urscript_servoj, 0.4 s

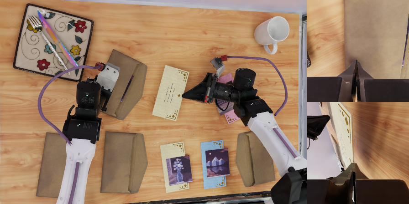R joints 11 132 89 -8 -53 45, 456 -63 50, 22 85 -48, -12 -46 -88, 1. L joints -7 115 76 -15 10 14, 467 228 28, 54 -24 -81, -40 -92 1, 0. Camera 448 204 857, -2 -18 -98, 1 -98 18
servoj([0.1968, 2.3040, 1.5471, -0.1368, -0.9207, 0.7802]) # right
rq_move(251) # right
servoj([-0.1169, 2.0152, 1.3223, -0.2534, 0.1750, 0.2368]) # left
rq_move(255) # left

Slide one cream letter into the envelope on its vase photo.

servoj([0.4425, 2.1878, 1.4932, -0.0679, -0.5488, 1.0804]) # right
rq_move(255) # right
servoj([-0.1171, 2.0273, 1.3178, -0.2710, 0.1783, 0.2340]) # left
